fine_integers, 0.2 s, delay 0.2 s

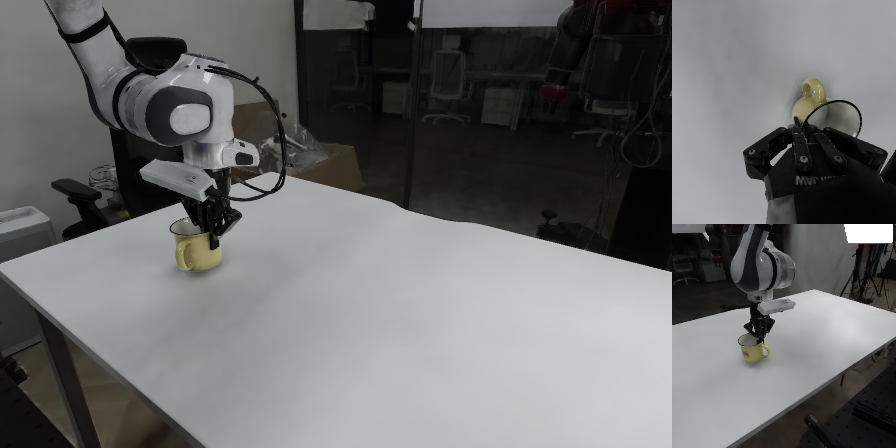R 533 165 58, -2 12 -99, -14 98 13, 10. Camera 80 -457 432, 74 53 -42, 58 -82 0
53322,16528,5809,2202,-31199,-1971,972

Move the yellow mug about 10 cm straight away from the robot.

53281,16574,5803,2271,-31199,-2012,4896
